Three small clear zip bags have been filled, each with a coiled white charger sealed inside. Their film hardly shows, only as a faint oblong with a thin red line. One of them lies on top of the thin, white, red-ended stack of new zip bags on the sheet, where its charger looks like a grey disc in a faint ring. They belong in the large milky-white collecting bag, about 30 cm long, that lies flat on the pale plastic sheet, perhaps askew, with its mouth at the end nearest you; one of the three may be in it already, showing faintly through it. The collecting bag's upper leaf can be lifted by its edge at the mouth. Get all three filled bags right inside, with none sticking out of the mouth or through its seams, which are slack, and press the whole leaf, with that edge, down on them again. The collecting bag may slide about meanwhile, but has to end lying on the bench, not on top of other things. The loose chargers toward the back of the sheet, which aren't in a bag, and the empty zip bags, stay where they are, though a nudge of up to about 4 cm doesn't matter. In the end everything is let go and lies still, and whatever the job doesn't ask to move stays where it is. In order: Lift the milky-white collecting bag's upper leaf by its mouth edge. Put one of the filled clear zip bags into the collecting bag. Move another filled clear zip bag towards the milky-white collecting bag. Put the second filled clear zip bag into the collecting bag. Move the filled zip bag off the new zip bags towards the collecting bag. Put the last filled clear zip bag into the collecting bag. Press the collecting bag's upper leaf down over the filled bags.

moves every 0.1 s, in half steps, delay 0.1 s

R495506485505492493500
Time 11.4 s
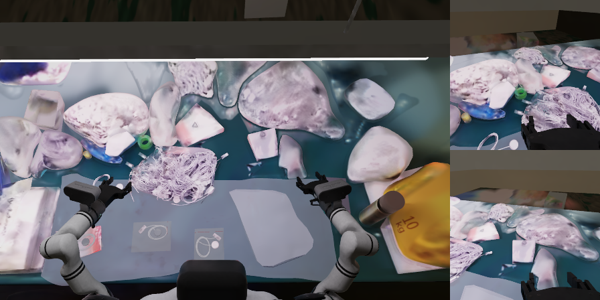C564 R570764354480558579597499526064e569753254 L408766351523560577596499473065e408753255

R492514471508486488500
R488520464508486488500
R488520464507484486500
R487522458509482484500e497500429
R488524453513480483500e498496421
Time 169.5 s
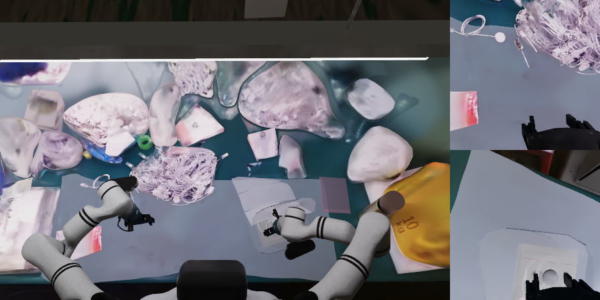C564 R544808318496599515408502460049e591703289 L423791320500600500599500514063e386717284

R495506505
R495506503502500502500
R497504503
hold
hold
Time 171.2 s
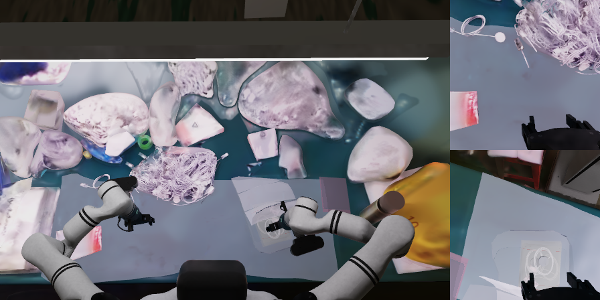C564 R546785317495599513405499469064e594686285 L423791320500600500599500514063e386717284

R502392518e499452484
R497416525502502500500
R493436534504502501500
R487464546509500502500
R483484553511500504500
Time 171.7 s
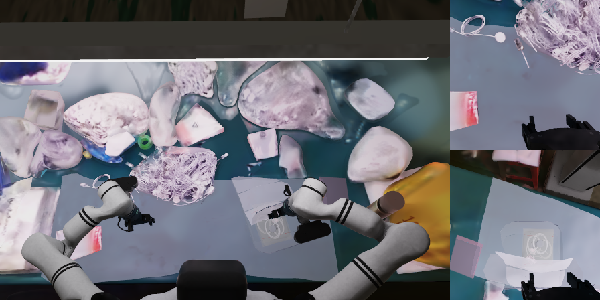C564 R545764323495599515404500470064e593676284 L423791320500600500599500514063e386717284

R481494555511500504500
R481496557509498502500
R481498555509498502500
R480502551509500504500
R486520538509500502500e495530515
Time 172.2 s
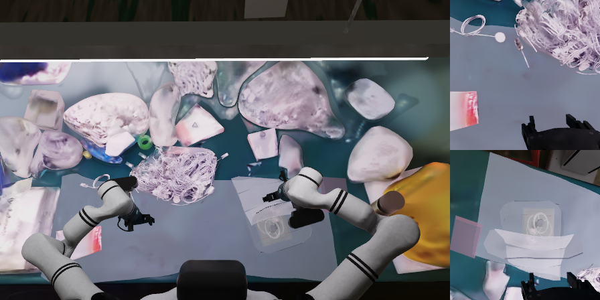C564 R541762337492597524404500471064e590678288 L423791320500600500599500514063e386717284

R489534527506498501500e497538515
R493550514502498502500
R494556511504500501500
R497558507
R495558505502498502500
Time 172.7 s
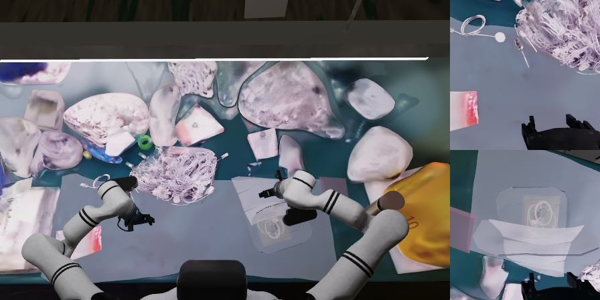C564 R539773343491595529404500470064e589687291 L423791320500600500599500514063e386717284

R496558509503500503500
R495558507503500503500
R495556507504500501500
R497558507
R497554507
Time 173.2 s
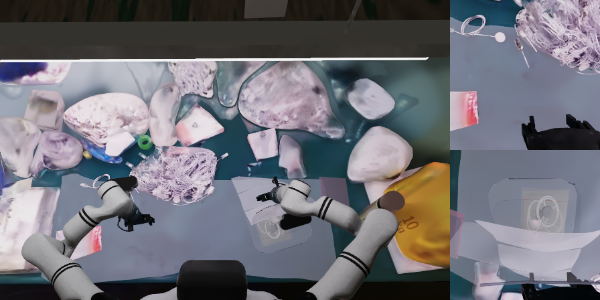C564 R538787345490594532405500470064e589696292 L423791320500600500599500514063e386717284

R497550505502500502500e497546497
R496546501e499544494
R499546496
R500542498
R500542500
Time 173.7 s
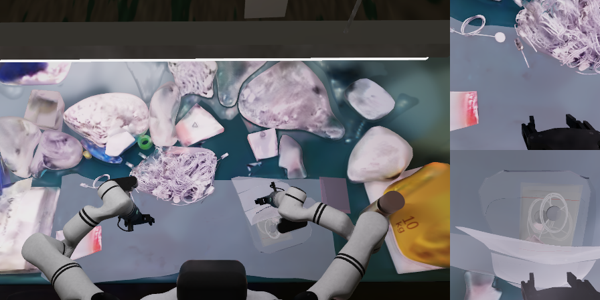C564 R538800346490594533405500470064e588706291 L423791320500600500599500514063e386717284

R500536498
R499530496
R502518489
R505508483
R511500473
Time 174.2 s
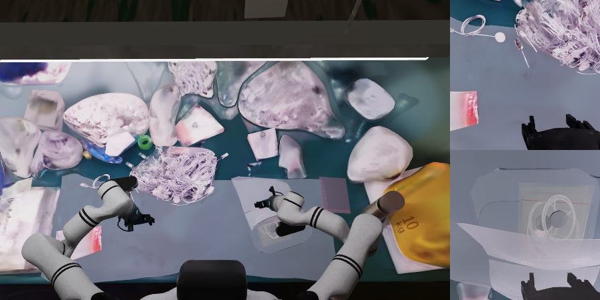C564 R538807344489594533405499470064e588710290 L423791320500600500599500514063e386717284

R516498468
R519498463
R520498461
R517500476
R514500481
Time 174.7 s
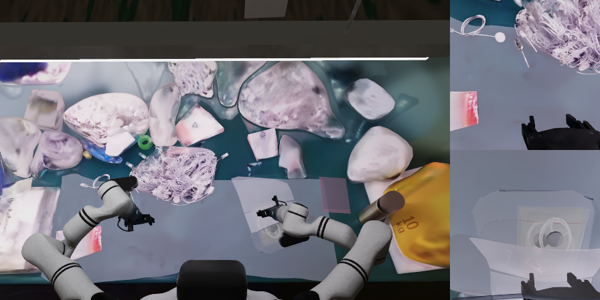C564 R540806336489594533405499470064e592710286 L423791320500600500599500514063e386717284

R510498479
R512500477
R511500485
R510498488
R510498488
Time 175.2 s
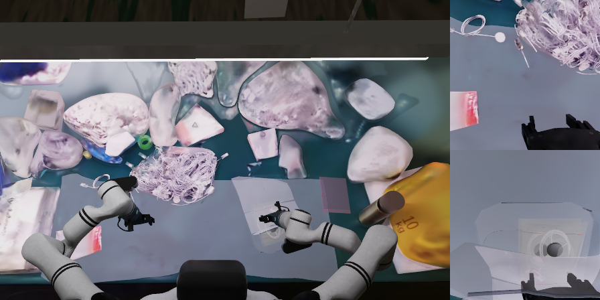C564 R542806331489594533405499470064e595710283 L423791320500600500599500514063e386717284

R510500488
R510500488
R510498488
R507500492
R506500499
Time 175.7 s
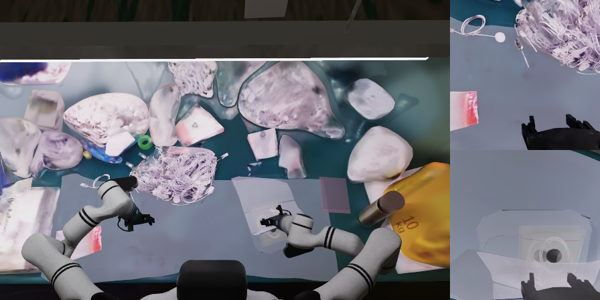C564 R543806328489594533405499470064e596710281 L423791320500600500599500514063e386717284

hold
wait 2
R502504500
R502508500
R502512500
R500512500
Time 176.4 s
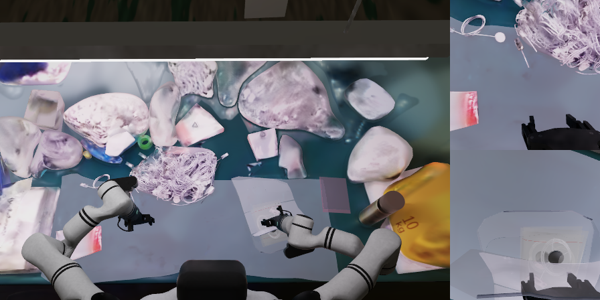C564 R543807328489594533405500470064e596710280 L423791320500600500599500514063e386717284

R500512500
R500512500
R500500500
R500500500
hold
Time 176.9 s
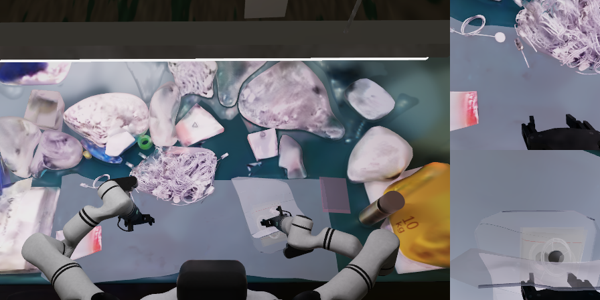C564 R543808328489594533405500470064e596711280 L423791320500600500599500514063e386717284

hold
R501484496
R503466493
R508458480
R515462466
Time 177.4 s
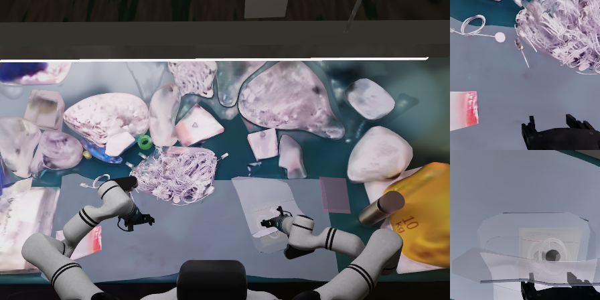C564 R543804326489594533405499470064e597709279 L423791320500600500599500514063e386717284

R522480450
R525494452
R517500466
R513510475
R510514478
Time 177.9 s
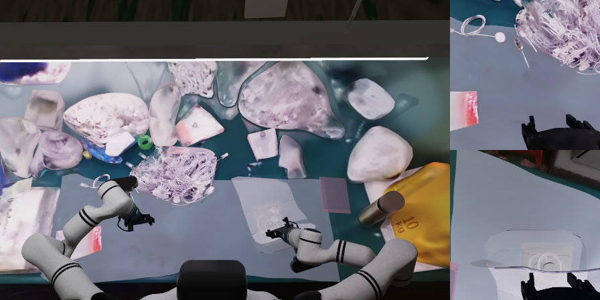C564 R547801316489594533405500470064e602705273 L423791320500600500599500514063e386717284

R507518474
R502512481
R501512487
R500512492
R501514494
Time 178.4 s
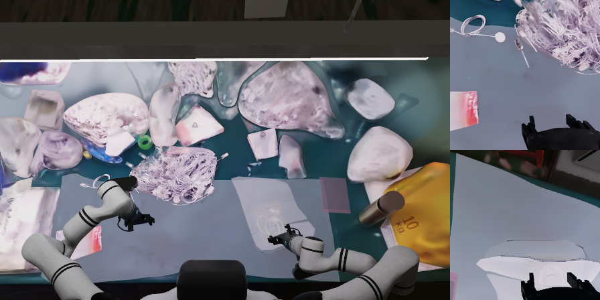C564 R548804312490594533405500470064e603708269 L423791320500600500599500514063e386717284

R501514494
R501512494
R501512494
R501508496
R500504498
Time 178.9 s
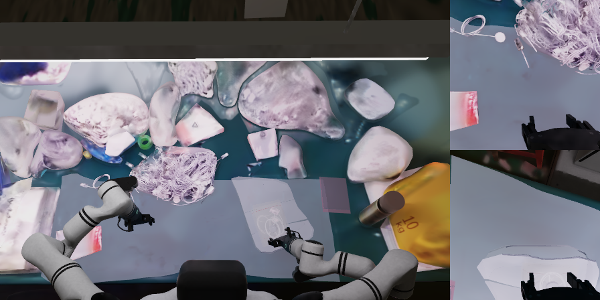C564 R549807310490594533405500470064e603710267 L423791320500600500599500514063e386717284

hold
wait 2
R500506502
R500512502
R500514500
R500514498
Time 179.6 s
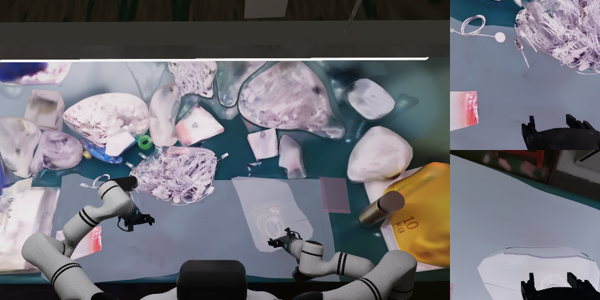C564 R549809310490594533405500470064e603711267 L423791320500600500599500514063e386717284

R500514498
R500514498
R500514498
R500514498
R500500500
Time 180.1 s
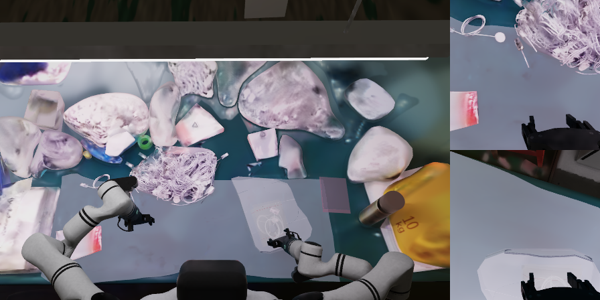C564 R549812311489594533405500470064e603714266 L423791320500600500599500514063e386717284

R500500500
hold
hold
hold
hold
R502480498
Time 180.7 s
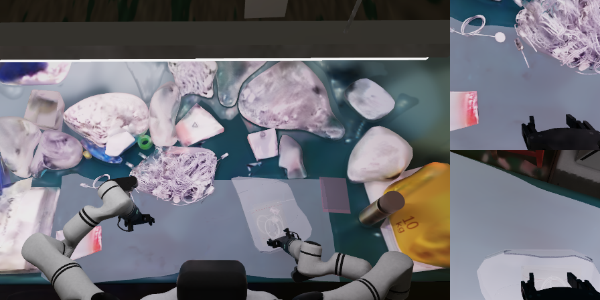C564 R549812311489594533405500470064e603713267 L423791320500600500599500514063e386717284

R503458495498500498500
R507444486489500496500
R510440481482500494500
R513442477478500490500
R515446472476500491500
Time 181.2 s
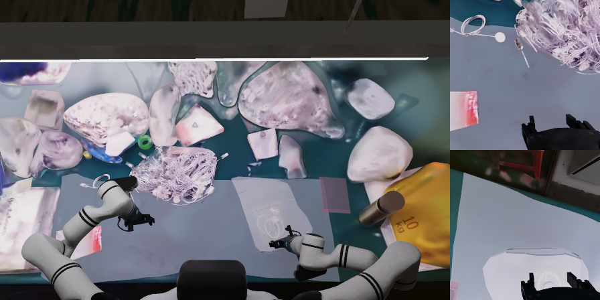C564 R550801306492597523404499470064e603703272 L423791320500600500599500514063e386717284

R513454473478500490500
R513460477480500492500
R506476489489498496500
R504492499
hold
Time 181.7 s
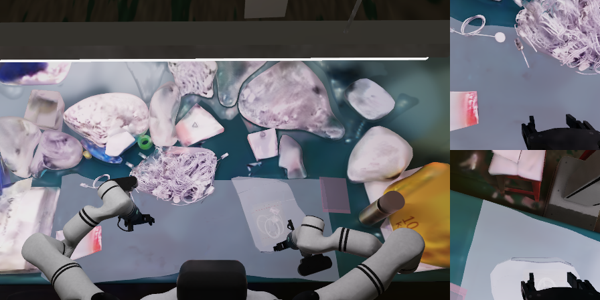C564 R552793301497600507405500470064e600691278 L423791320500600500599500514063e386717284

hold
hold
hold
hold
hold
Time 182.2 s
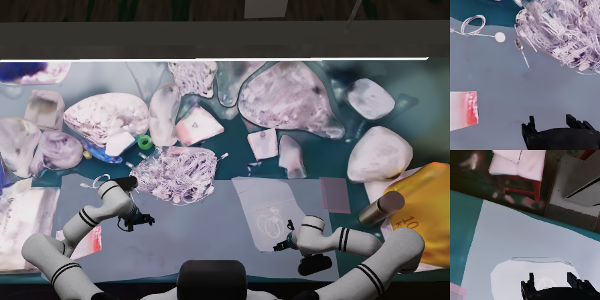C564 R552793301497600507405500470064e600691278 L423791320500600500599500514063e386717284

hold
hold
hold
hold
hold
